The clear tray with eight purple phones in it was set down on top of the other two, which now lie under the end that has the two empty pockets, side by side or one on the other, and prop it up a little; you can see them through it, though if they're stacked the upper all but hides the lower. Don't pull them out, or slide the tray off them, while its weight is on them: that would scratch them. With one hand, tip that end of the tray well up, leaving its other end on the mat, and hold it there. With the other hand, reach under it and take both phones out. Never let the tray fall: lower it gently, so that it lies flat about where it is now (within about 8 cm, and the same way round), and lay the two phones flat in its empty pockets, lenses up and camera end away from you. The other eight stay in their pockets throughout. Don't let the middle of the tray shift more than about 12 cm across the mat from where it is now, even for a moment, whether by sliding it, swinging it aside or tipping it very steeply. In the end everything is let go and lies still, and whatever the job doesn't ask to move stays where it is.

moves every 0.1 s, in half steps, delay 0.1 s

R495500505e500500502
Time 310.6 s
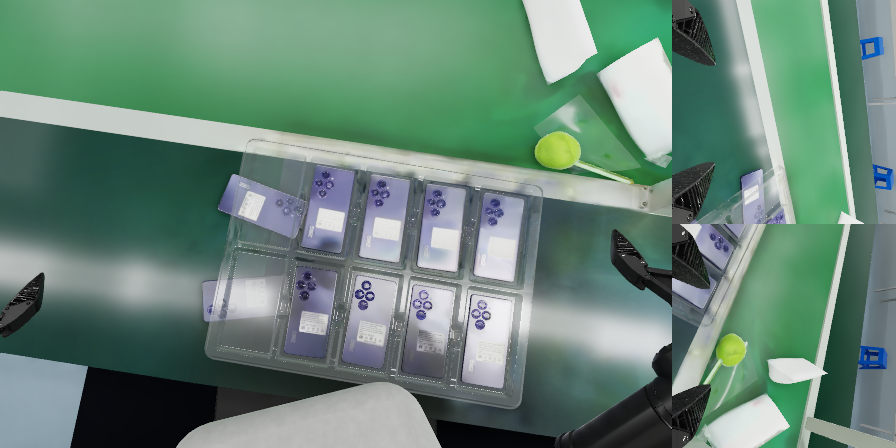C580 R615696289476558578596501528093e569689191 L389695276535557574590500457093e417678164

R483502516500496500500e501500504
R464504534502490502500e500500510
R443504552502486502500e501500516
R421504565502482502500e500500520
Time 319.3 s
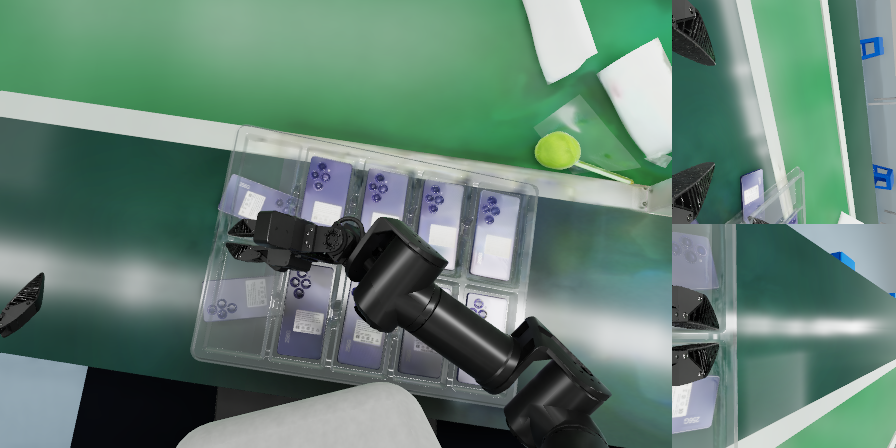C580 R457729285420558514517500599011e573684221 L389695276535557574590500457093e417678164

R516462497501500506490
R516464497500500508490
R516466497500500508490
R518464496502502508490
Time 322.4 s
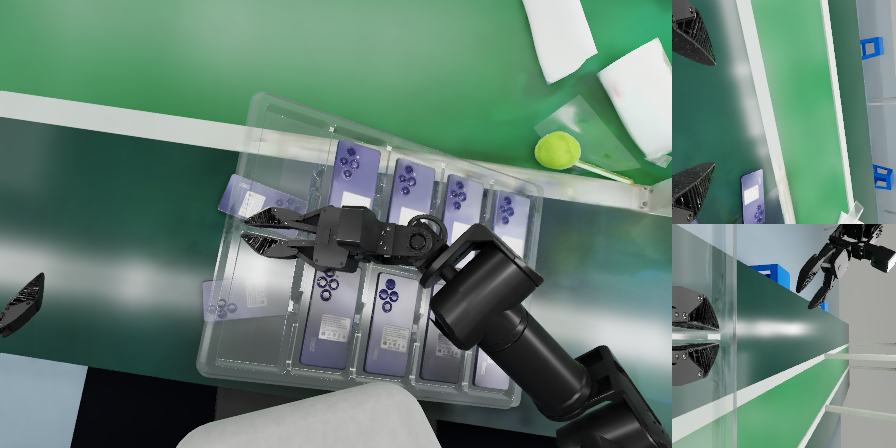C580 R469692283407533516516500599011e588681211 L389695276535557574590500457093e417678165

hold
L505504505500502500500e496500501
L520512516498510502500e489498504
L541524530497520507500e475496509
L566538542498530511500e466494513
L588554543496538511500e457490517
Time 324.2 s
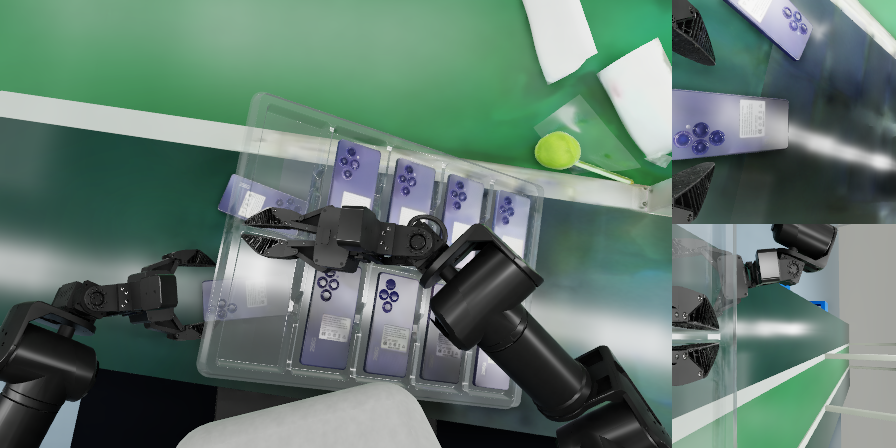C580 R469692283407533516517500599011e588681211 L454746260564576505508500400093e389667178

L501506494
hold
hold
hold
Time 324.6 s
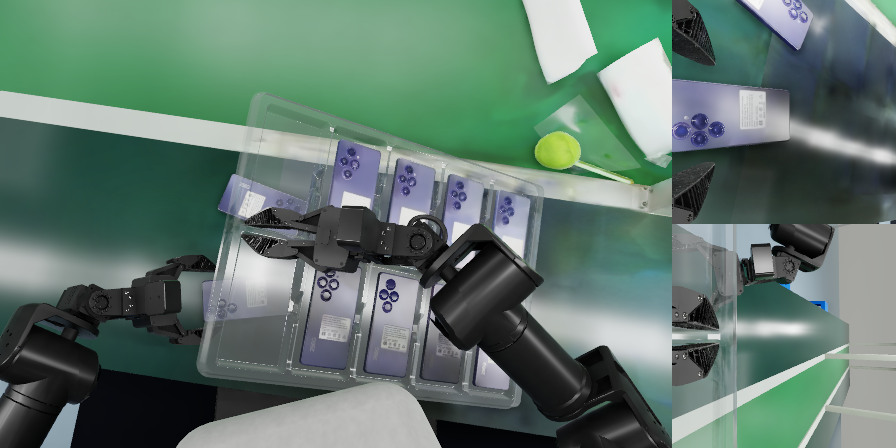C580 R469692283407533516517500599011e588681211 L454746260564576505508500400093e389667178

L512504500
L522508500
L527506503
L527506505
L527510505
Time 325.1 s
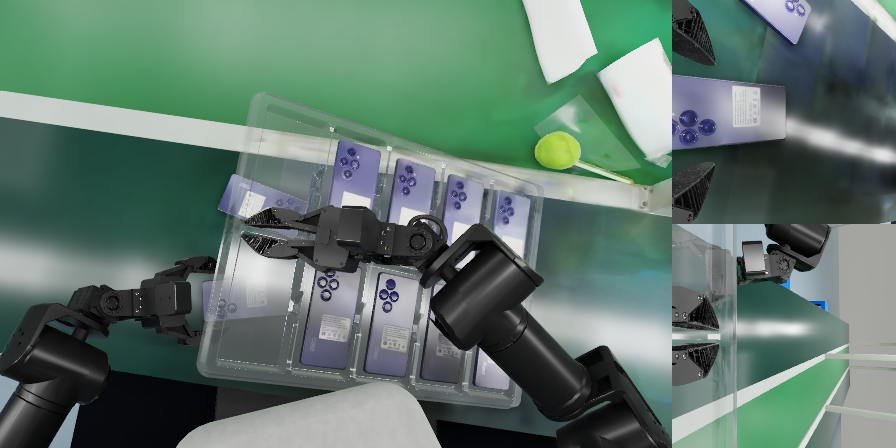C580 R469692283407533516517500599011e588681211 L458748259564577505507500400093e390669179

L525510503
L519516502
L513522505
L511522504
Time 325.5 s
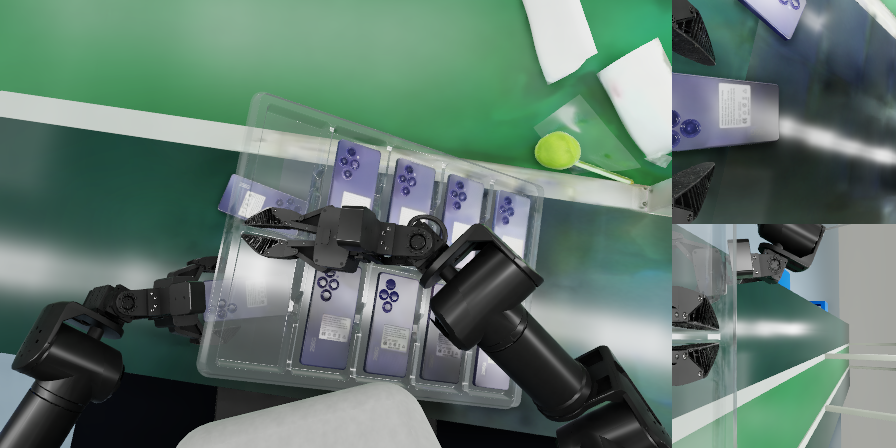C580 R469692283407533516517500599011e588681211 L462752260564577505507500400093e392671180

L507514503
L505508503
L503504504500498500467
L503500504500500500467
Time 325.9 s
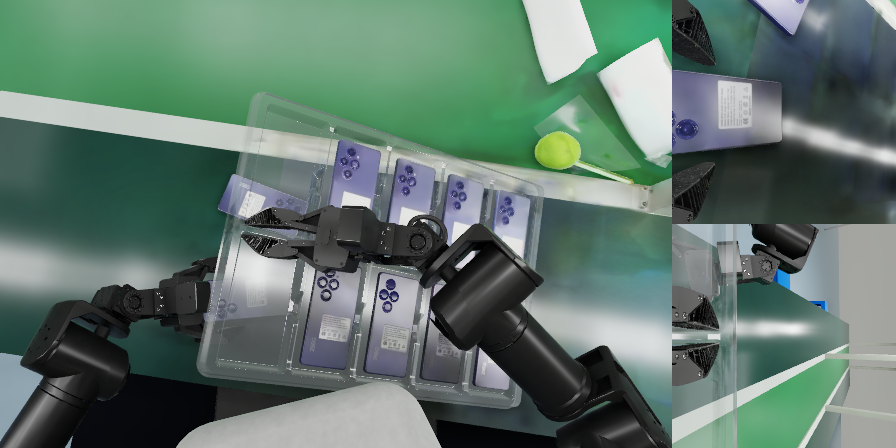C580 R469692283407533516517500599011e588681211 L463754260564577505508500400088e393672181

L500500502500500500473
L500498502500500500484
L500498502500500500484
L500498502500500500484
L498486502
L496476503
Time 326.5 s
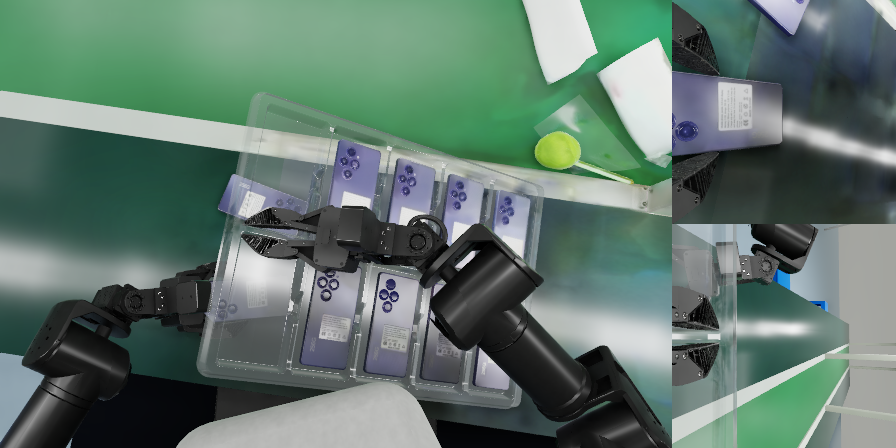C580 R469692283407533516517500599011e588681211 L463753260564577505508499400076e393672181

L496476503
L490480500
L484478501
L484482503
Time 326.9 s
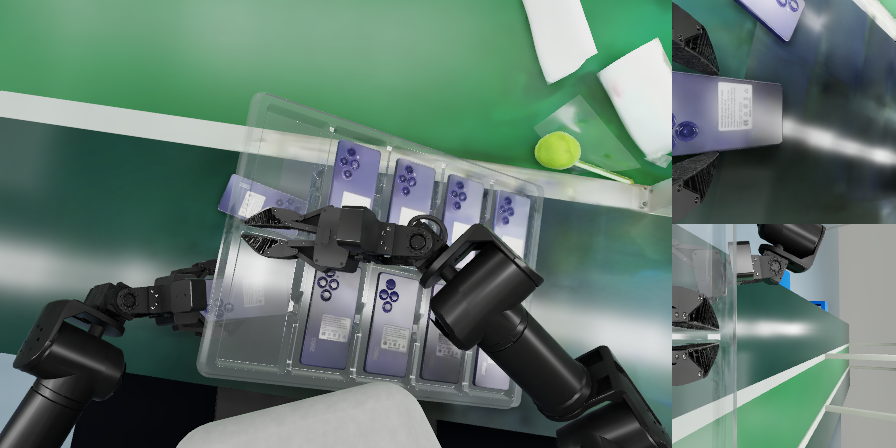C580 R469692283407533516517500599011e588681211 L461749260564577505508500400077e391671180

L490490502
L492494500
L492496500
L494496499
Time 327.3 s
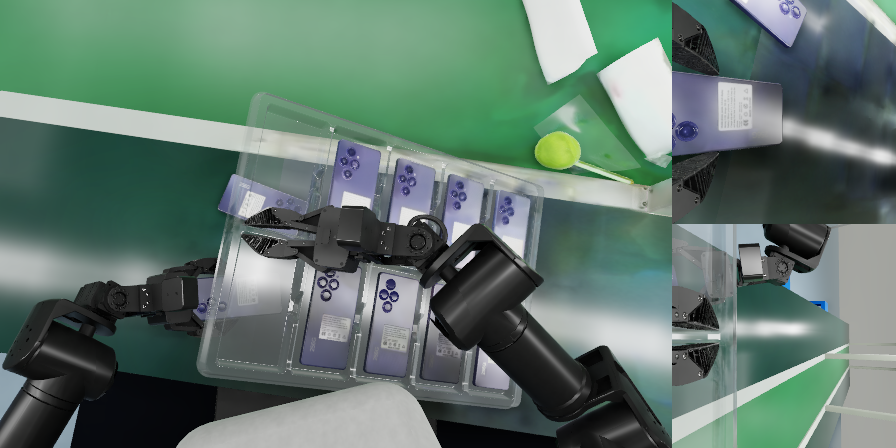C580 R469692283407533516517500599011e588681211 L459747261564577505508500400077e390669180

L494496499
L494496499
L492496502
L492496500
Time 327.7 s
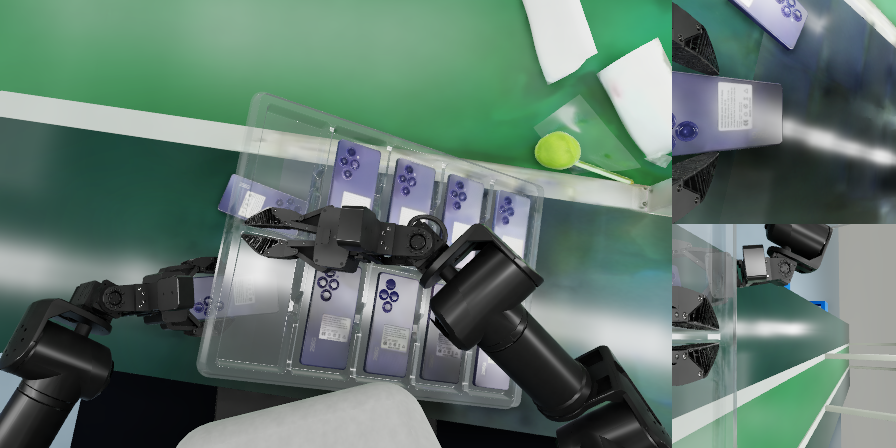C580 R469692283407533516517500599011e588681211 L458747261564577505508500400077e390669180

L492496500
L496498499
hold
hold
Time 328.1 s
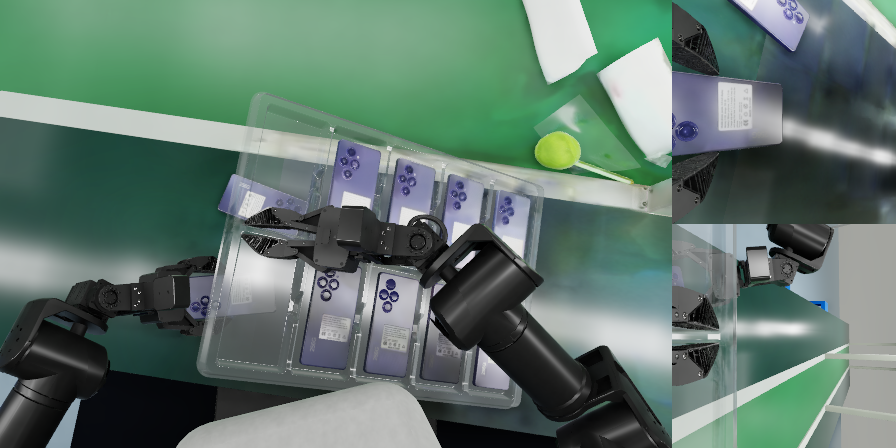C580 R469692283407533516517500599011e588681211 L457746261564577505508500400077e389669180

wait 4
L487502509e499502504
L459508529500500502490e499506516
L418512560501500504490e499512535
L386508580e498516551
L367498590e498516560
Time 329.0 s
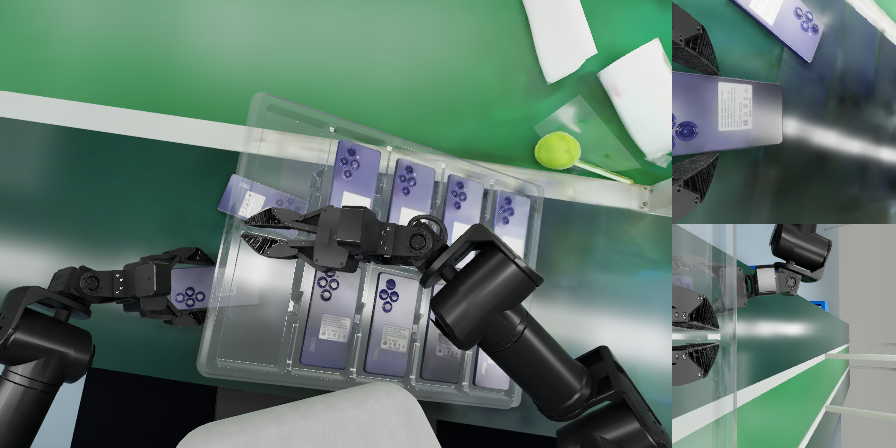C580 R469692283407533516517500599011e588681211 L443748269564577503506499400076e389670186

L365486587e498514562
L379476576502494500490e498510560
L404474560504494497490e497506547
L441482539e498502531
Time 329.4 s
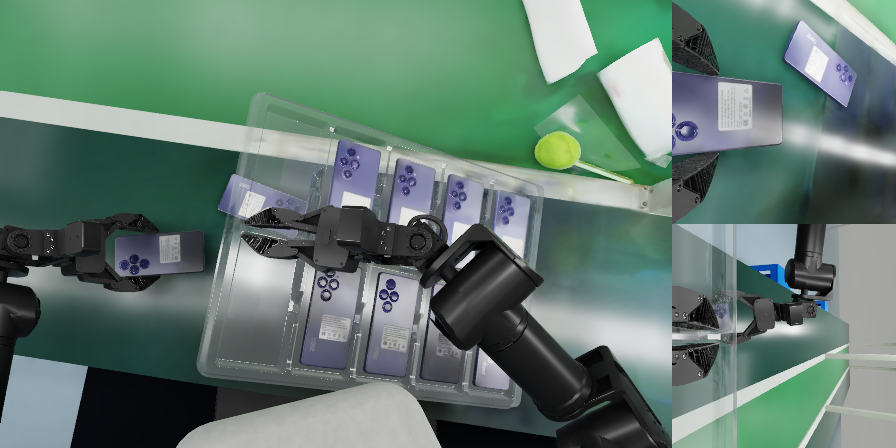C580 R469692283407533516517500599011e588681211 L420745282564577504507499400077e389672195

L475492519e500502512
L495496507
L501498504
hold
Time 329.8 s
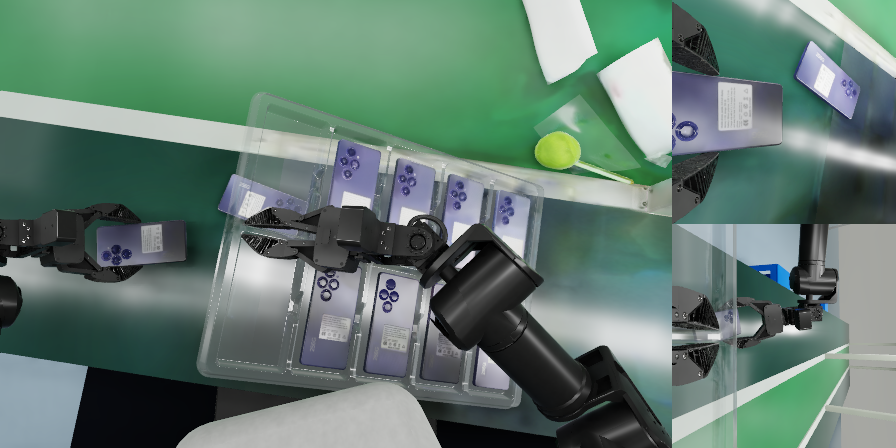C580 R469692283407533516517500599011e588681211 L417744284564577505508500400076e389673199

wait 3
L500512502
L500524500
L500530500
L502528500
L502524502
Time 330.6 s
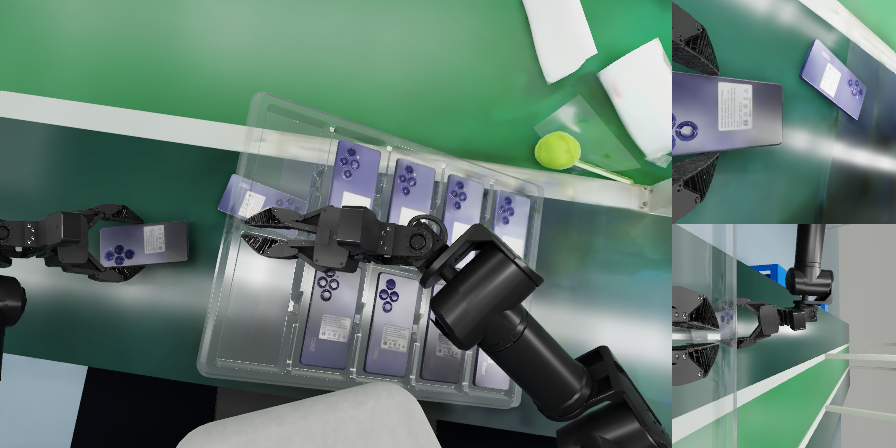C580 R469692283407533516517500599011e588681211 L416749284564577505508500400076e390673200

L502522500
L500520500
L500516500
L502512502
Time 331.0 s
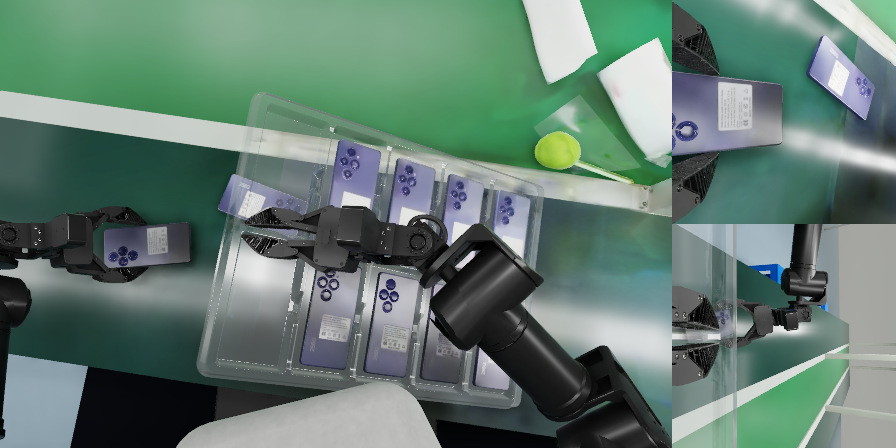C580 R469692283407533516517500599011e588681211 L416752284564577505508500400076e391674201

L502510502
L502506502500498500517
L500502502500498500516
L500502500500500500514
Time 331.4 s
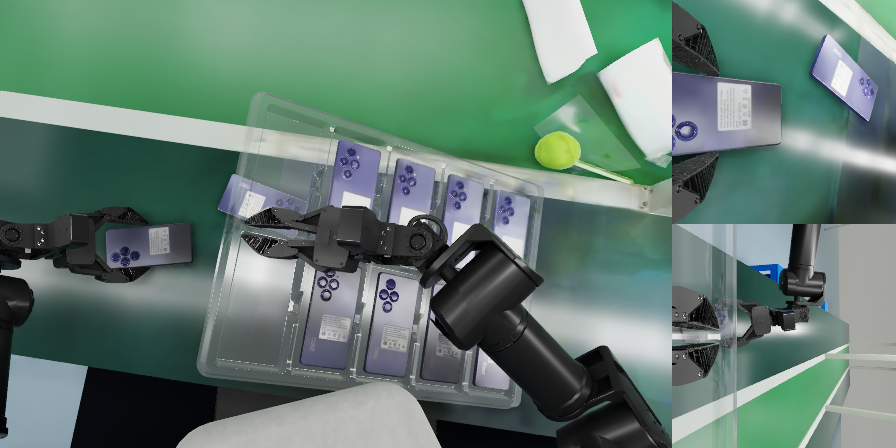C580 R469692283407533516517500599011e588681211 L417753285564577506509500400085e391675202

L500502498500500500507
hold
hold
hold
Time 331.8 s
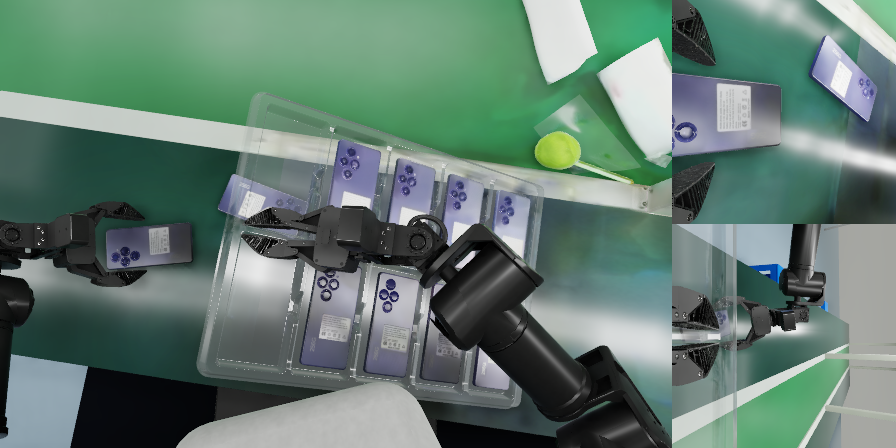C580 R469692283407533516517500599011e588681211 L417753285564577506509500400092e391674201

hold
L500490498
L500478500
L496470501
L496468501
L498474498
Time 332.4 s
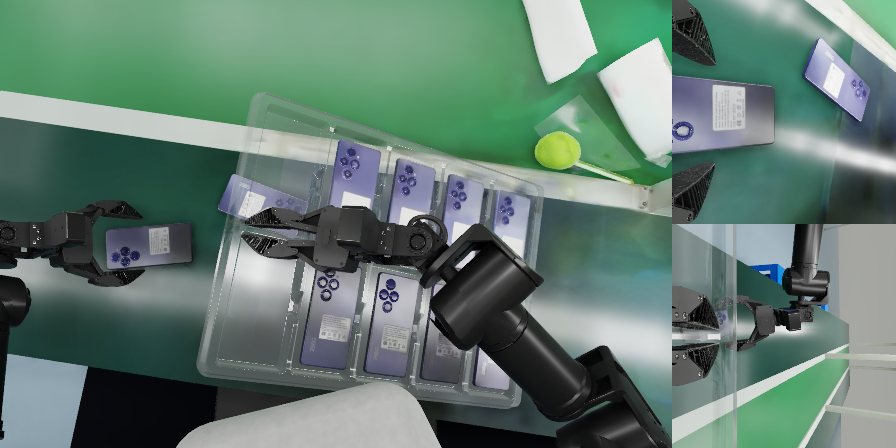C580 R469692283407533516517500599011e588681211 L417748285564576506509500400092e390674200

L498488498
L498496498
hold
hold
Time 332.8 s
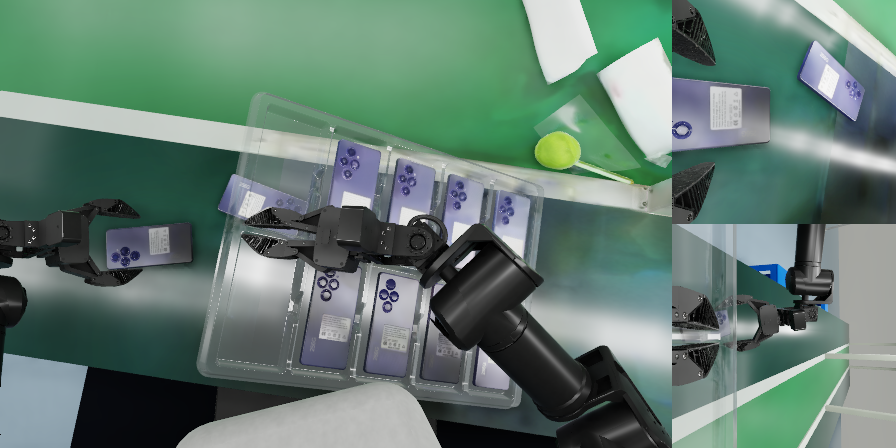C580 R469692283407533516517500599011e588681211 L417747285564576506509500400092e390673200

L504500501e501500504
L522500508500504498500e503502514
L547502519501508494500e506506527
L570500531502512491500e507506544
L587498535502516489500e509506555
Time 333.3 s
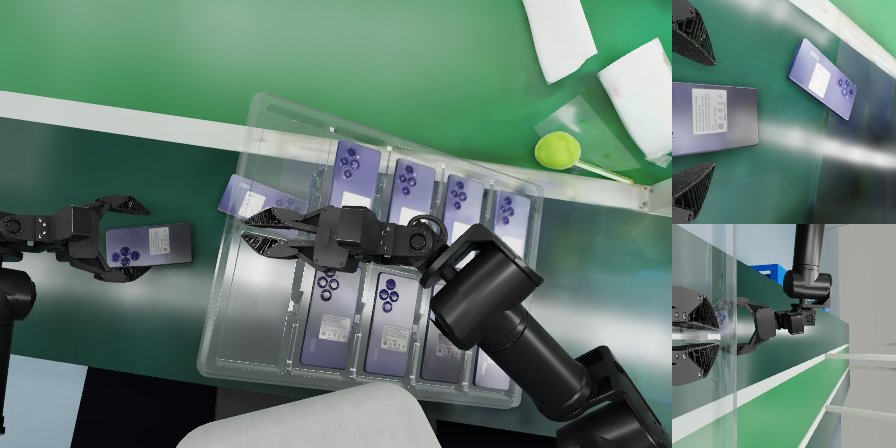C580 R469692283407533516517500599011e588681211 L425747288567574503504500400092e391674204

L597496537502520489500e514504567
L602496538502522491500e515500573
L601494536503524493500e514496579
L596494531501524496500e514490581
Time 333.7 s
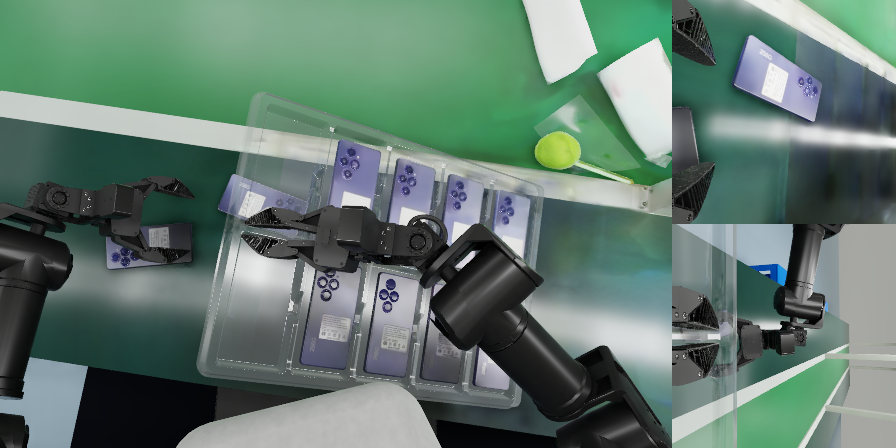C580 R469692283407533516517500599011e588681211 L446746295572569494490501401092e393674217

L585496527502524500500e514484581
L568498525500524502500e514478579
L552500524501522506500e513474575
L535502523502518510500e512470567
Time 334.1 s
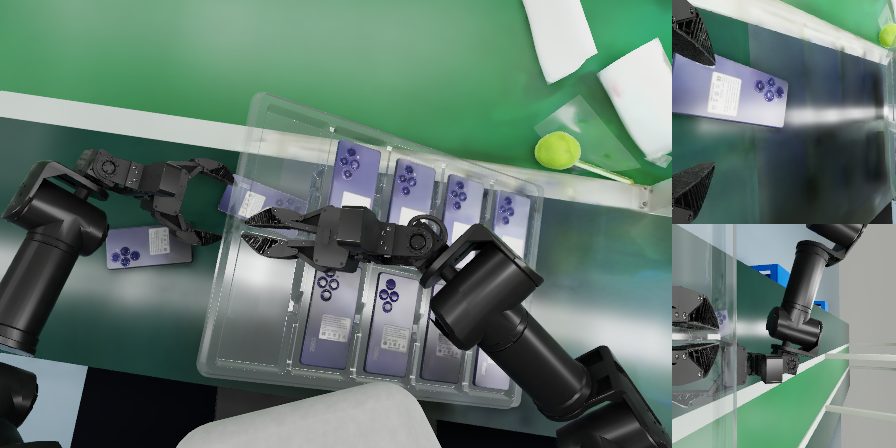C580 R469692283407533516517500599011e588681211 L460746300570569483475501403092e396671232

L521502522502516510500e510468559
L506502521502514512500e509468553
L498502521502512512500e505470546
L494502520502508510500e505474536
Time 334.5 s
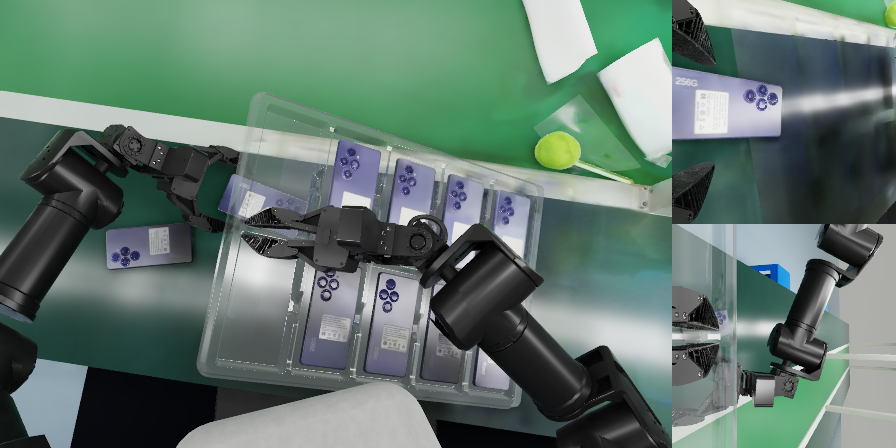C580 R469692283407533516517500599011e588681211 L464746303563574477465500406092e398665242

L489502517502506510500e503480526
L492500510501504506500e501486514
L495500507e499492506
L497500505
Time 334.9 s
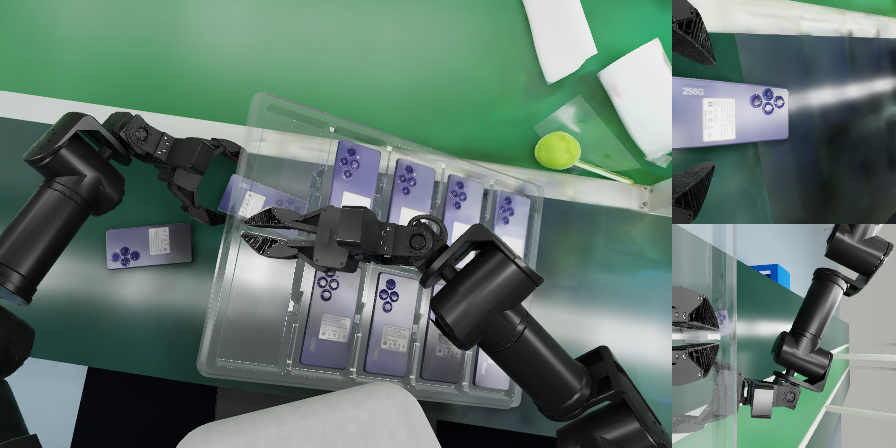C580 R469692283407533516517500599011e588681211 L462747305560576475463499407092e398662247

hold
hold
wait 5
L511504496
L521508492
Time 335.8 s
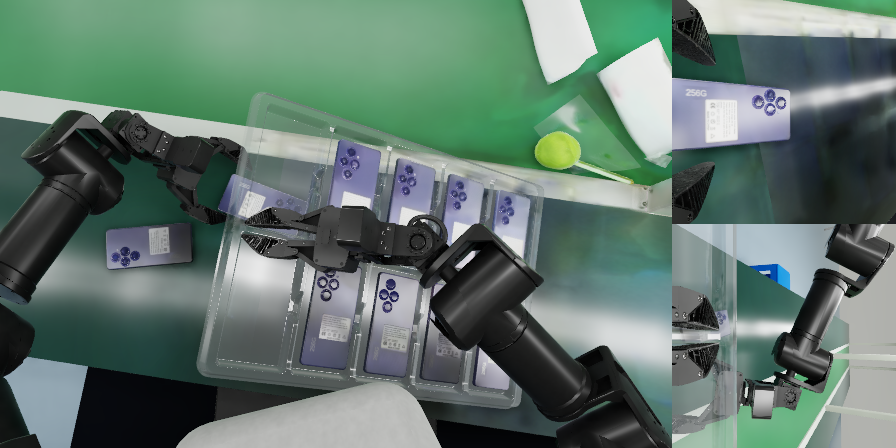C580 R469692283407533516517500599011e588681211 L463746306560577476463500407092e399662247

L516506491
L518510486
L520514488
L516512489
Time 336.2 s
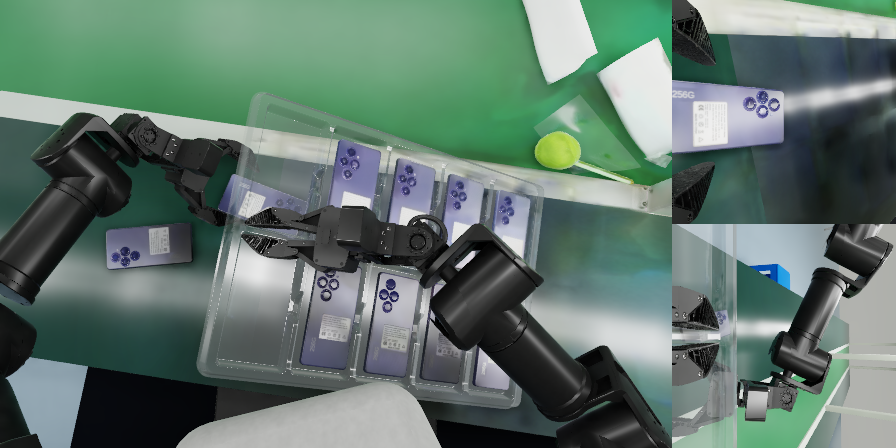C580 R469692283407533516517500599011e588681211 L467748304560577476463500407092e399663247

L514514489
L516520491
L514516489
L509518492
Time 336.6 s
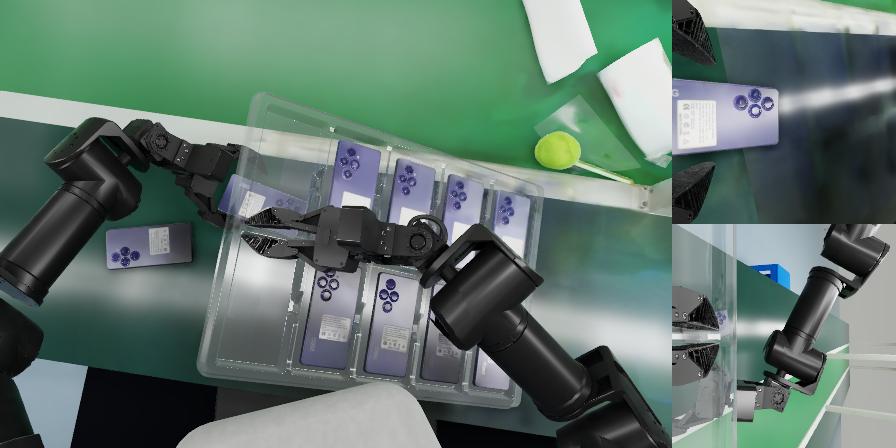C580 R469692283407533516517500599011e588681211 L470750303560576476462500407092e401664247

L505524495
L505522493
L503514493
L499510496
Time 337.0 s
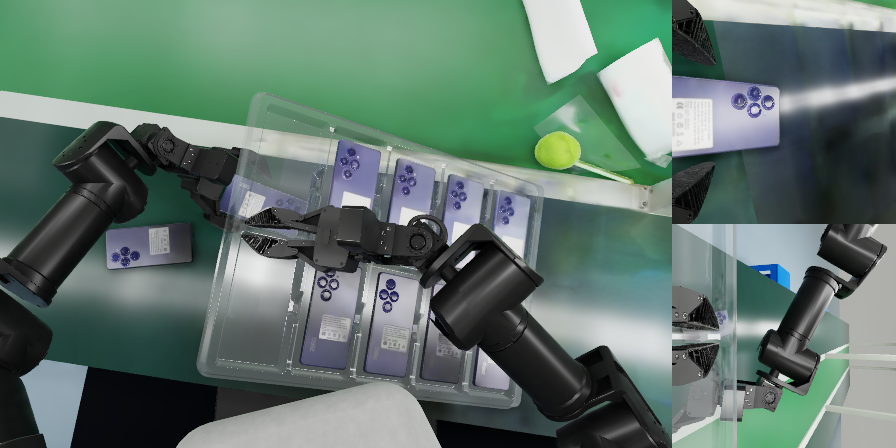C580 R469692283407533516517500599011e588681211 L470753303560577476463500407092e402665247

L499508496500500500468
L499506496500500500468
L499504496500500500473
L499504496500500502485
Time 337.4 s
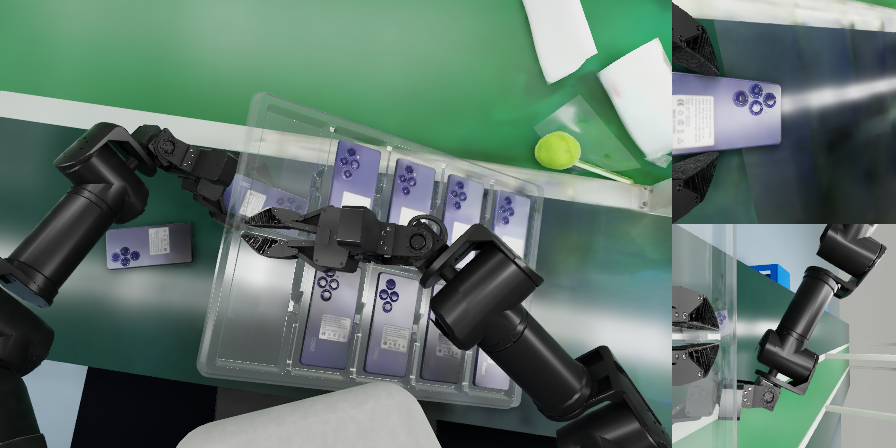C580 R469692283407533516517500599011e588681211 L471754303560576476463500407076e403665247

L499504496498500502485
L499504496498500500485
L495492497
L493480497
